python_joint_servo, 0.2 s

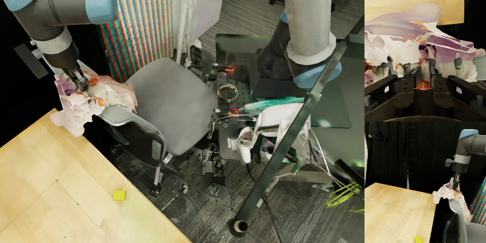R joints -170 -61 84 -113 -90 -37, 635 248 144, 0 1 -100, 73 -68 0, 16. Camera 320 628 689, 3 -46 -89, -100 -7 1
arm.servo_j([-2.969, -1.063, 1.464, -1.974, -1.567, -0.652])
arm.gripper.move(0.016)

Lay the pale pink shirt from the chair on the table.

arm.servo_j([-2.969, -1.066, 1.455, -1.961, -1.568, -0.651])
arm.gripper.move(0.005)
